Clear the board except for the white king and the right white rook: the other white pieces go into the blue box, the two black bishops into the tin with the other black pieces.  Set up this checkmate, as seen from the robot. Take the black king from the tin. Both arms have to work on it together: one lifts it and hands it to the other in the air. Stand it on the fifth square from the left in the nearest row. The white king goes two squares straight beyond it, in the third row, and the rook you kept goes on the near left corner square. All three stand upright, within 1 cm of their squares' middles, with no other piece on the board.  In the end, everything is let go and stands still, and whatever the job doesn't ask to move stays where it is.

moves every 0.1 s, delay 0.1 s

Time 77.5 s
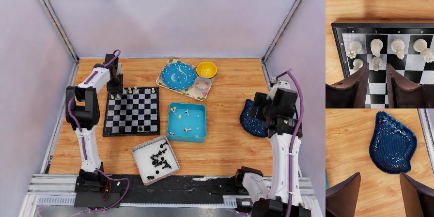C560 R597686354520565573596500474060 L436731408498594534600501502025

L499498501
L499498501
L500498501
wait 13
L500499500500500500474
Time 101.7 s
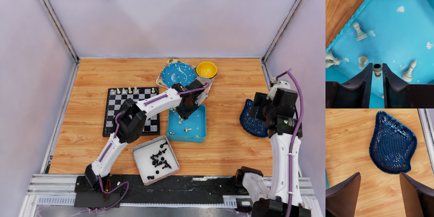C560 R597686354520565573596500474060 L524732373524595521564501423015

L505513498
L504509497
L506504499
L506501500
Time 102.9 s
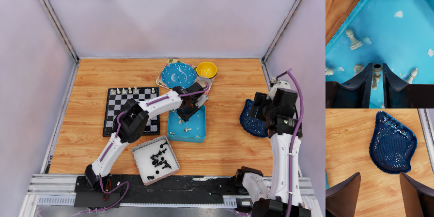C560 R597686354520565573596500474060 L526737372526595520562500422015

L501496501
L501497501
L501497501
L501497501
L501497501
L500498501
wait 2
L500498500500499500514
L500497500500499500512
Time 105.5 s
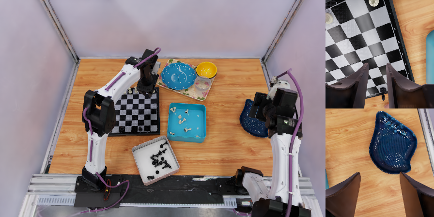C560 R597686354520565573596500474060 L475714397510594531595499470026

L433503535504482501500
L444509534503488501500
L464524531502494501500
L479539528
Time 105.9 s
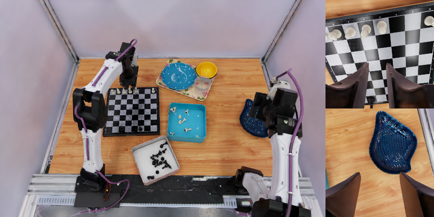C560 R597686354520565573596500474060 L455714408505593536599499489026

L490544520
L495540516
L495529512
L494521510
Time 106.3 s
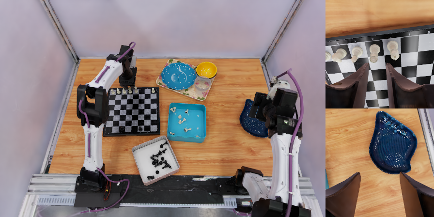C560 R597686354520565573596500474060 L453724414504594535599500489026

L493515506
L492513502
L492512500
L492511499
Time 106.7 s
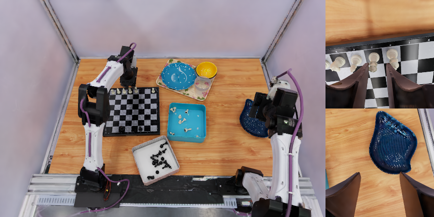C560 R597686354520565573596500474060 L454726416504593537599500489026

L492512498
L491512498
L492512498
L493511497
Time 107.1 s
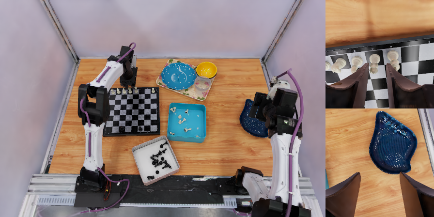C560 R597686354520565573596500474060 L453726416504593538599500489026

L496507497
L499502497
L501499499
L502498500
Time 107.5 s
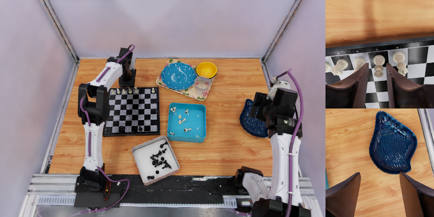C560 R597686354520565573596500474060 L451729416503594535599501490026

L501497500
L501497500
L501497500
L501497500
L501497500
L501497500
L501497500
L501498500
L501498500
L501498501
L501498500
L500498500
L500498501
L500498501501500500474
L500498501501500500474
L500498500501500500484
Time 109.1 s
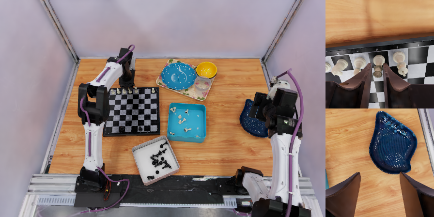C560 R597686354520565573596500474060 L451729416503594535599501490014

L500498500501500500489
L500498500501500500489
L500498500501500500489
L500489499
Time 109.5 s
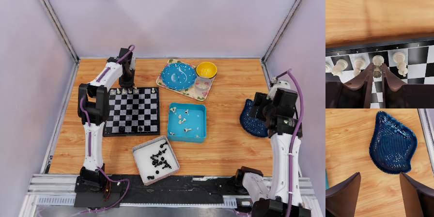C560 R597686354520565573596500474060 L451730416503593536599501490012

L500480497
L504463490500503500490
L508446484500506500490
L528441471501513499490
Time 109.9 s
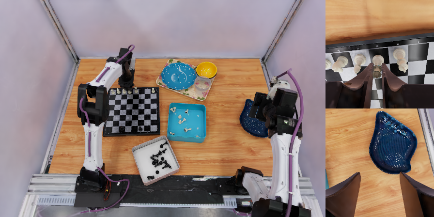C560 R597686354520565573596500474060 L451727414503594534599501489012

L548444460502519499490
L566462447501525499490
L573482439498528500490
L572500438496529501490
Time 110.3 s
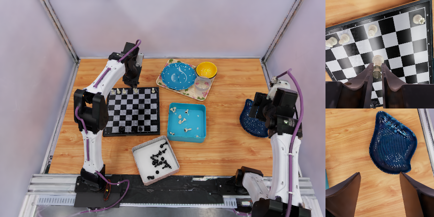C560 R597686354520565573596500474060 L465711404510592538596501472008

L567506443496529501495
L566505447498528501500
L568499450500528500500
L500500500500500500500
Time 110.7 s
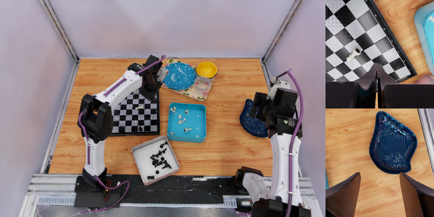C560 R597686354520565573596500474060 L486713385518594529583501445000

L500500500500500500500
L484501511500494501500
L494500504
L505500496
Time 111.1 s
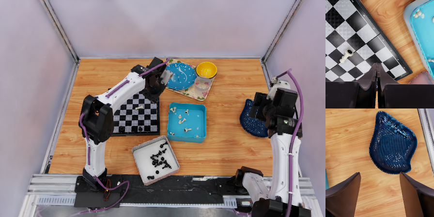C560 R597686354520565573596500474060 L488713384520594529582501442000

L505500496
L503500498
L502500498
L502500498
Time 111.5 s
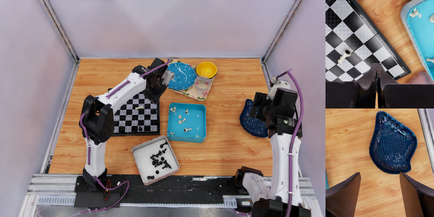C560 R597686354520565573596500474060 L489713383520594528581501441000

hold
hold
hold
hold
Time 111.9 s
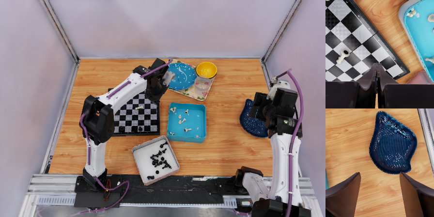C560 R597686354520565573596500474060 L489713383520594528580501441000

hold
L495501502500503500535
L491503503500507500535
L484505505499515500529
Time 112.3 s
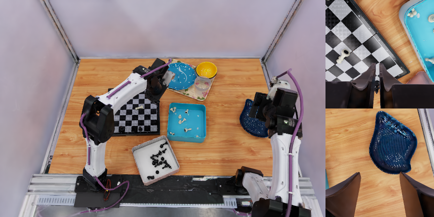C560 R597686354520565573596500474060 L489713383520594529581501441019

L479507507499522500500
L475508510499529500500
L474508509499534500500
L477510507499538499500
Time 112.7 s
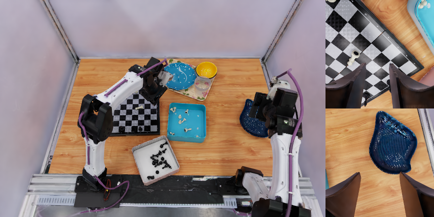C560 R597686354520565573596500474060 L483714385522594525571502429035

L478513504497541499500
L478517502496539500500
L479521501495536500500
L480530502495528499500
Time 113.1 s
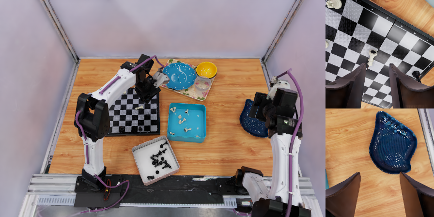C560 R597686354520565573596500474060 L476715388528594518545504411035

L480539504495520499500
L485544502496513498500
L492548500496509498500
L499542500497506497500
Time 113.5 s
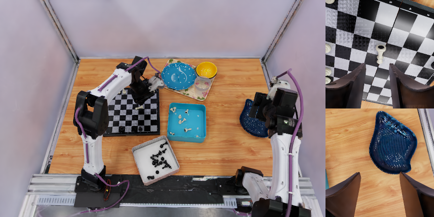C560 R597686354520565573596500474060 L470722389528595511530502405035

L504535502498505496500
L504528503498504496500
L503525502498504496500
L503522500497503497500
